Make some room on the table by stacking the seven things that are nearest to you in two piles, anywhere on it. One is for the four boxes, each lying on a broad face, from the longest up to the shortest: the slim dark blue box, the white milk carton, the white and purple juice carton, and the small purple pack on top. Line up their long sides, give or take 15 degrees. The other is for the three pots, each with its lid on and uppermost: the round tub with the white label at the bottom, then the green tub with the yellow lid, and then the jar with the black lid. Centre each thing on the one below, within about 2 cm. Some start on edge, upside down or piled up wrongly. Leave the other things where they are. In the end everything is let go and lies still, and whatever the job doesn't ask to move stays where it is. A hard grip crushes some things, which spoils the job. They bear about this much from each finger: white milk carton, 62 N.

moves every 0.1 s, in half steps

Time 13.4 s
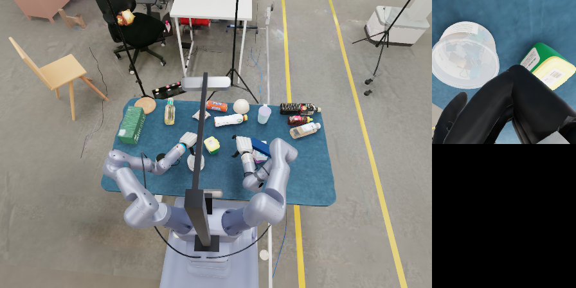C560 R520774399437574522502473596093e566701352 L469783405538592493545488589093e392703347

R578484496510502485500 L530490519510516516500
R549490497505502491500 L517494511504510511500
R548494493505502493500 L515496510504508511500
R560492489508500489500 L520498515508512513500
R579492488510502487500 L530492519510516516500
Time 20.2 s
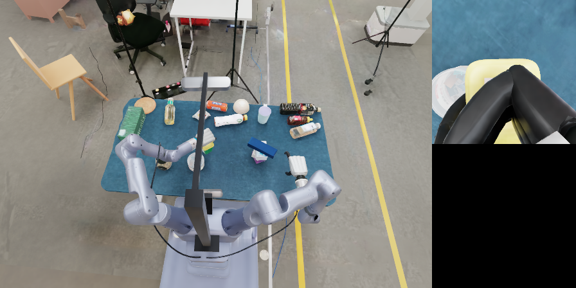C560 R588774373459581541494453588093e599703316 L478780408491598515585500552076e409688357

L455460449
L457466451
L474478472
L470498469
L462510458
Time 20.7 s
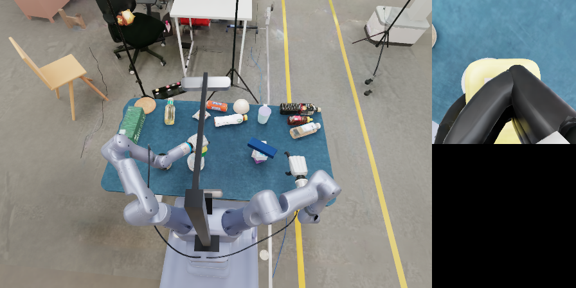C560 R588774373459581541494453588093e599703316 L469775398491598515585500552076e401682352

L458514455
L476508474
L490518488
L497528495
L497532495
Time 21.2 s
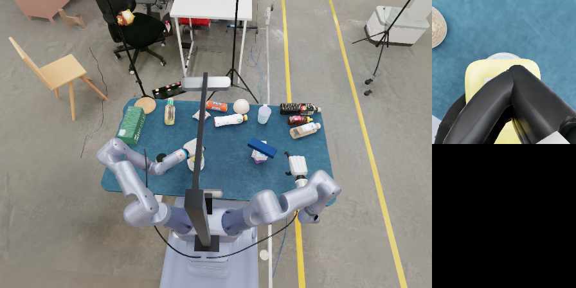C560 R588774373459581541494453588093e599703316 L464780393491598515585500552076e396686350

L496524497
L496518497
L498510500
L500510502
L500512502
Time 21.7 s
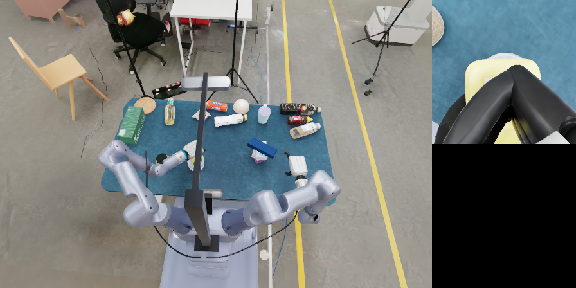C560 R588774373459581541494453588093e599703316 L464783392491598515585500552076e396690351

L500516500
L500516500
L500512500
L500504502
hold
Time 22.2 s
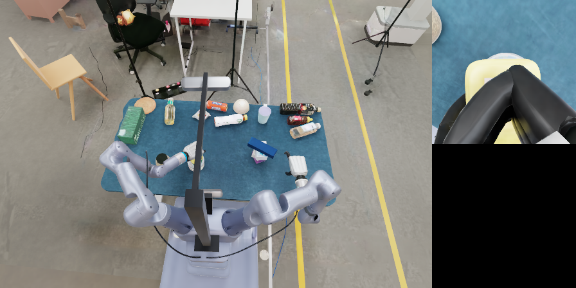C560 R588774373459581541494453588093e599703316 L463786392490598515585500552076e396692351

hold
hold
L500500500500500498528
L500500500500500498528
L500500500500500500519
L502500500500502500506
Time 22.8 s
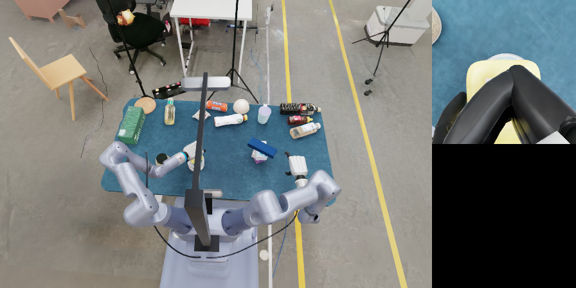C560 R588774373459581541494453588093e599703316 L463786392491598515585500552093e395692351

hold
hold
hold
L502488500
L506474499
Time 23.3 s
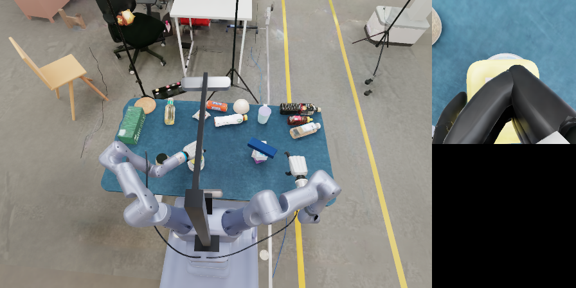C560 R588774373459581541494453588094e599703316 L464785392491598515585500552094e395691350

L508458499
L510446500
L500444500500498500500
L490448498
L464462499496496497500
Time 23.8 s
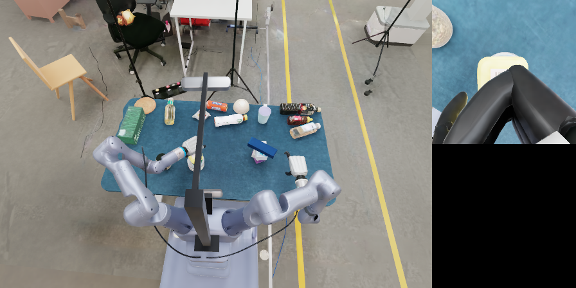C560 R588774373459581541494453588094e599703316 L463772392492599514585499553094e395679347

L445472500496494497500
L429484501496492499500
L429490501494492497500
L429494501496492497500
L427496503498492500500
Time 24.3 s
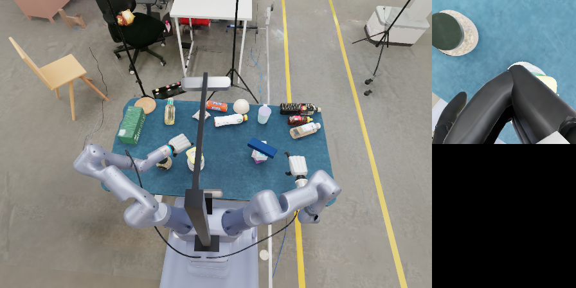C560 R588774373459581541494453588094e599703316 L447768392495599509581499559094e384673336

L425498503496492499500
L426498505496492499500
L424504505496492499500
L425510503496492499500
L424512505498492500500
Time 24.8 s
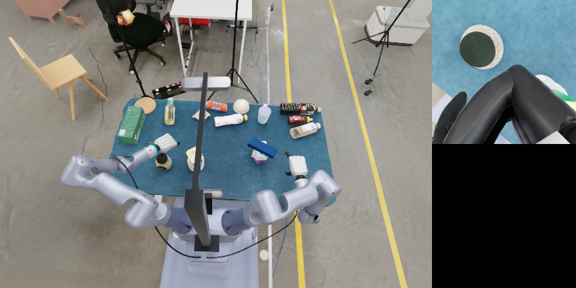C560 R588774373459581541494453588094e599703316 L429769392498600504576499565094e377673326

L435526504498492500500
L443536503498492500500
L454538497494492499500
L464530499496496499500
L478528501
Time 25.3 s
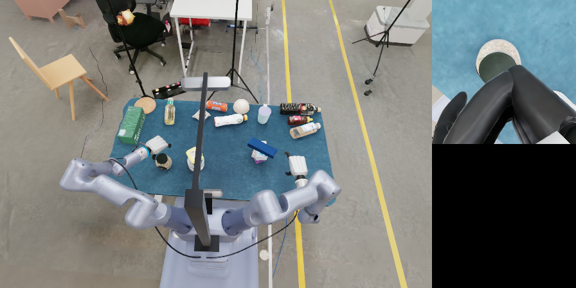C560 R588774373459581541494453588094e599703316 L418776393499600501573500569094e374677324

L486528500500498500500
L492524499
L492520499
L492518499498498500500
L492518497
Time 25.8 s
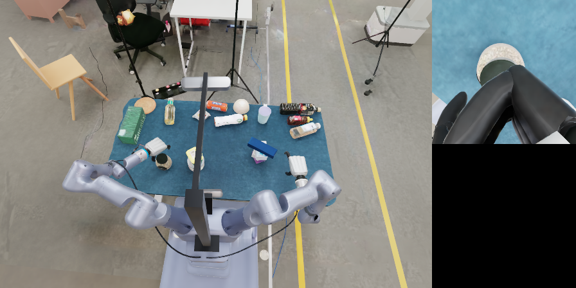C560 R588774373459581541494453588094e599703316 L416781393500600501571499570094e374681325

L492516497
L494516497
L496512497
L496506497
L496502499
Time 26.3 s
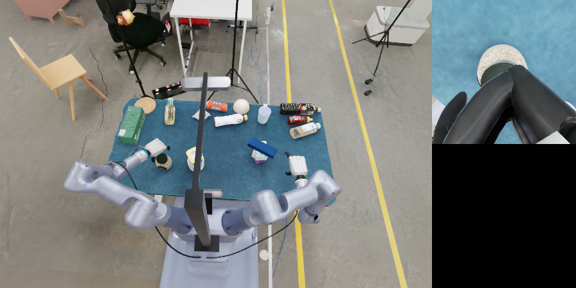C560 R588774373459581541494453588094e599703316 L415784393500600501571499570094e373684326

hold
hold
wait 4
L498528500
L498552500
L499544496
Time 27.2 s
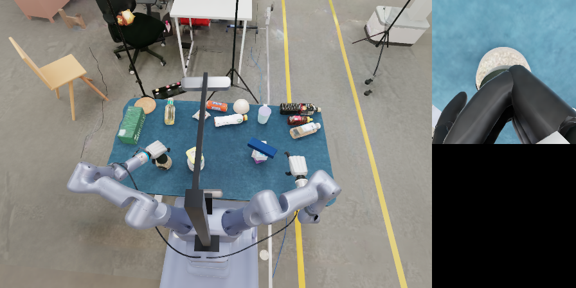C560 R588774373459581541494453588094e599703316 L414790393500600500571500570094e373689326

L498530500
L498528502
L500520498500498500460
L500508500500498500460
L502500500498500500460
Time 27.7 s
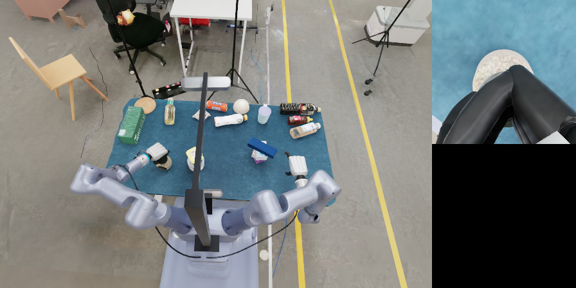C560 R588774373459581541494453588094e599703316 L414794393500600501571500571063e373693327

L502500500498500500460
L500500500500500500460
L500500500500500500460
L502488500
L502476500
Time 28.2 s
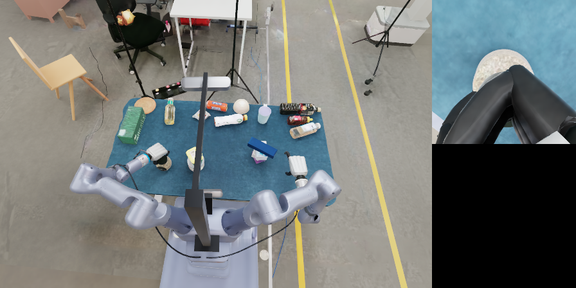C560 R588774373459581541494453588094e599703316 L414794392499600499571501571063e373692327

L506458503
L511446510504504499490
L510460512505504497490
L506480511
L503490507
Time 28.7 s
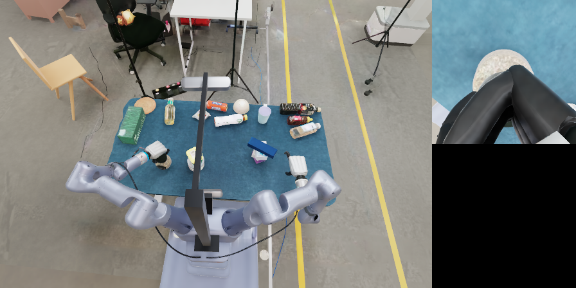C560 R588774373459581541494453588094e599703316 L415788392500600499572501570063e373686326

L503490509
L505490509
L505490509
L503492507
L503494505
L502496502
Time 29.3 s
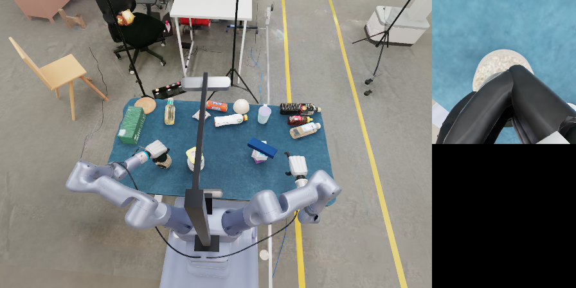C560 R588774373459581541494453588094e599703316 L415787392500600500572500569063e374685326

hold
hold
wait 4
L514464500500506500490
L528426500500514500490
L546406503502520502490
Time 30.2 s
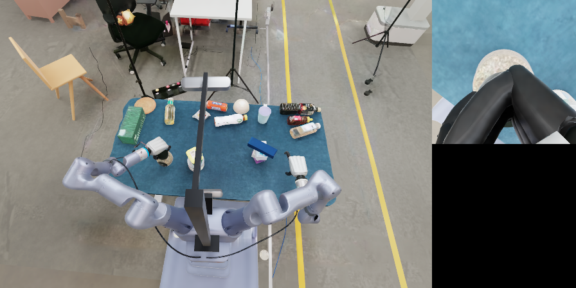C560 R588774373459581541494453588094e599703316 L420777393501600500576499565063e376677327

L553406500501520504490
L563408497500520502490
L565414498500522502490
L571420501501522504490
L575424501503522505490
